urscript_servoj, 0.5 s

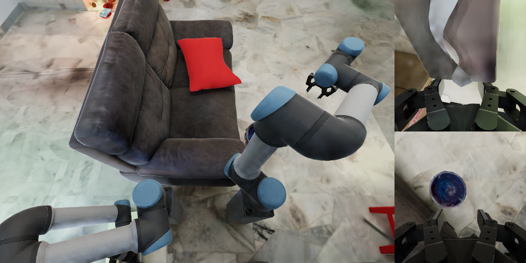R joints -225 -85 100 -112 -90 0, 479 -541 870, 9 -9 -99, -71 -71 0, 50. L joints -75 -21 147 -191 -71 6, -253 351 361, -22 -46 -86, 97 3 -26, 50. Camera -155 47 1612, 48 0 -87, 0 -100 0
servoj([-3.9269, -1.4860, 1.7508, -1.9615, -1.5723, 0.0012]) # right
rq_move(104) # right
servoj([-1.3018, -0.3722, 2.5580, -3.3375, -1.2338, 0.1095]) # left
rq_move(104) # left

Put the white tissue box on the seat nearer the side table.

servoj([-1.3224, -0.3462, 2.5492, -3.4735, -1.1659, 0.3973]) # left
